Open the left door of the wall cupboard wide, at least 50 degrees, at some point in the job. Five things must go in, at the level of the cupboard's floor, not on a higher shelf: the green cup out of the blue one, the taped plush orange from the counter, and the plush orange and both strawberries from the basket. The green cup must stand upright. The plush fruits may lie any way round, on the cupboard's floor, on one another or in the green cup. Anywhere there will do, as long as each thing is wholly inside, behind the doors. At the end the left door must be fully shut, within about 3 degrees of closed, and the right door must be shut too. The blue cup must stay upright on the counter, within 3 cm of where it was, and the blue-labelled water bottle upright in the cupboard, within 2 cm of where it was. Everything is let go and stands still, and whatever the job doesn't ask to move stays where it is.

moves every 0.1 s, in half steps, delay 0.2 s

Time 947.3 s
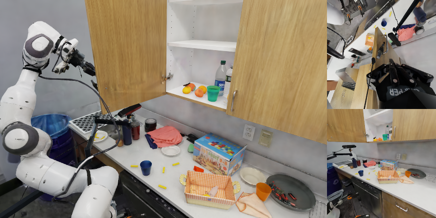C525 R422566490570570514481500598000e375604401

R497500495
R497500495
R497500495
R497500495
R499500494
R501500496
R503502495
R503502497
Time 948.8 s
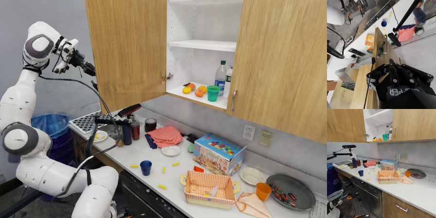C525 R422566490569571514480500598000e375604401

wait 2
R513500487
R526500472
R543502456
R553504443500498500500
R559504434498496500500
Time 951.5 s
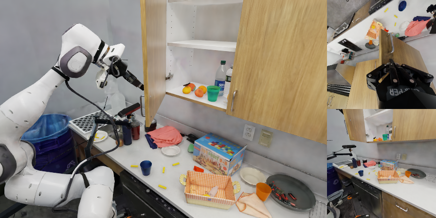C525 R482567450566569530461498592000e371606379

R595494512492492502500
R596494516492492502500
R594492518492492502500
R595492524492490502500
R596490526494490501500
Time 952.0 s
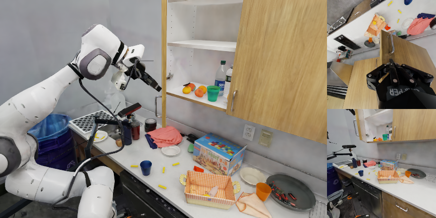C525 R500567447564569533457498590000e377598379

R599490531494490501500
R598490536495492503500
R597488542495490503500
R596484546495490503500
R597478550495490503500
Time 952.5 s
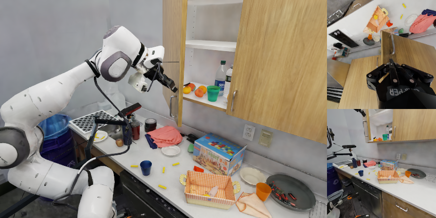C525 R517569447563569536452499588000e385589380

R598478554495490503500
R601476560495490503500
R602476561495490503500
R603476565494490501500
R603478569494490501500
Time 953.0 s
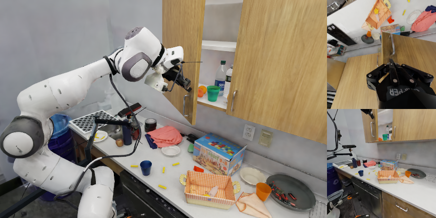C525 R533569451561569538448499585000e397580381

R602478574494490501500
R601480578494490501500
R600480580494490501500
R600480582496490501500
R599478585496490501500
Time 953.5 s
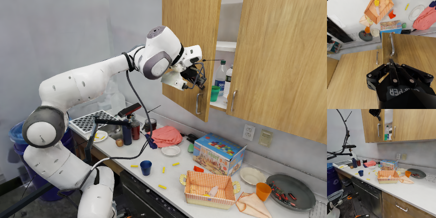C525 R549569458559570541443499582000e412573383

R597480587496490501500
R576480573497492503500
R569480571498492502500
R561478564498492502500
R557478561498494500500
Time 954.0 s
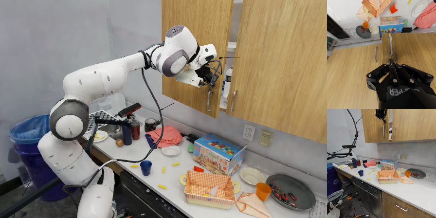C525 R562569467557570543439500579000e427569387

R547480555
R544482552
R539482549500496502500
R537484545
R536484541
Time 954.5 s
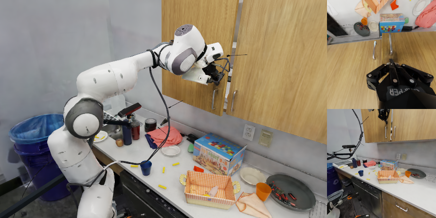C525 R569569473555570545436501577000e436569388

R536484541
R533486540
R534486542
R529486537
R524486534
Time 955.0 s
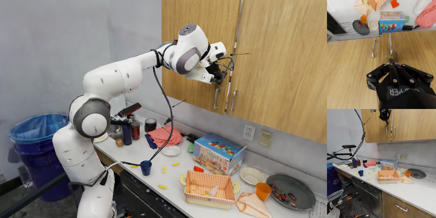C525 R572568476555570545435502576000e441569389

R521486528
R516486527
R515484523
R512480516
R508474508
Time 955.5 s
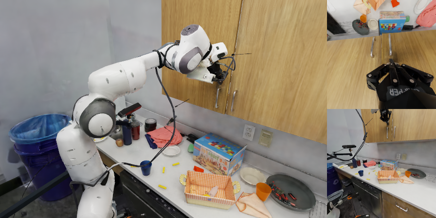C525 R574569479554571545435502576000e445569390

R502474502
R498478500
R496486501
R496496501
R498504500
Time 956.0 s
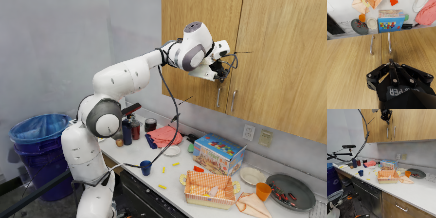C525 R576567480554571545436500577000e448569391

R498504500
R498504500
R498504500
R498504500
R498504500
R498504500
R484496485
R473488471
R459474456500498500540
R446462440500498500540
R433448427500496500540
R425438418500496500540
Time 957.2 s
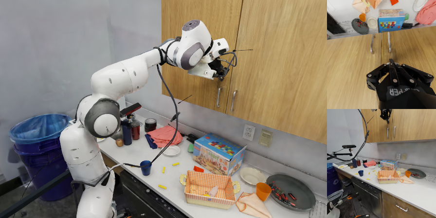C525 R574564478555570545436500577008e446569391

R428442424500496500540
R434448433500496502540
R453468455500494502532
R472484474500494502519
R485496487500494502506
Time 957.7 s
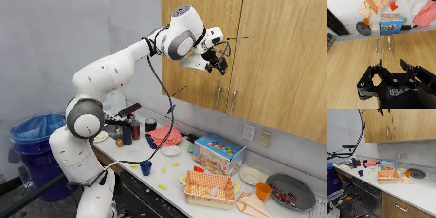C525 R564553467556571544437501578075e437568388

R490500492502492502500
R492500492502492502500
R492500492502492502500
R492500492
R492500493
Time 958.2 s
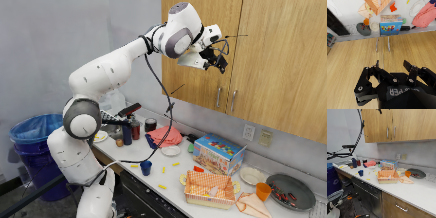C525 R562552465555571545436501577087e436568388

R491500496
R491500498
R493500497
R498500498
hold
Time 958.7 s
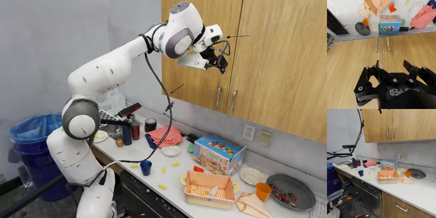C525 R562552464553571546435500576087e435568387

hold
hold
hold
hold
hold
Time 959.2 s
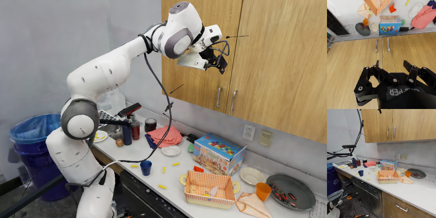C525 R561552464553571546435500576087e435568387

hold
hold
hold
hold
hold
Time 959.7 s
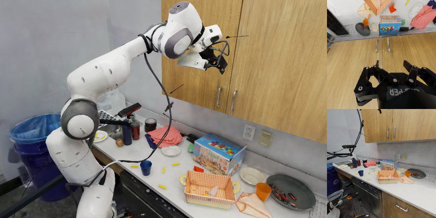C525 R561552464554571546435500576087e435568387

hold
hold
hold
hold
hold
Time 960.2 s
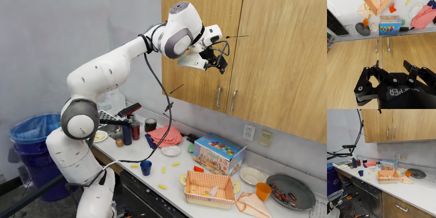C525 R561552464554571546435500576087e435568387

done
